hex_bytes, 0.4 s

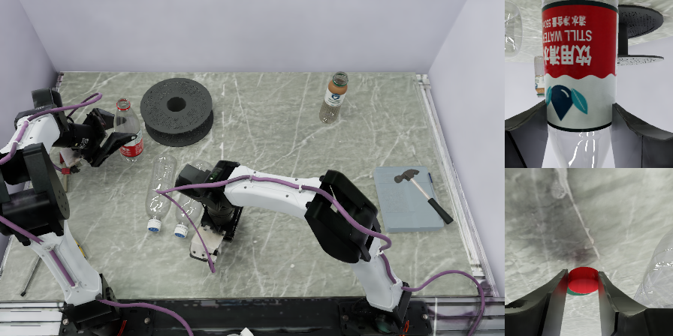R -46 915 421, -4 100 6, -96 -6 27, 30. L -302 832 609, 54 73 42, -57 -4 82, 54. Camera 948, 2 86 52, 100 -2 0

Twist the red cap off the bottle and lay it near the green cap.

7F98018087EA802815D207FF8058048087F27F8892
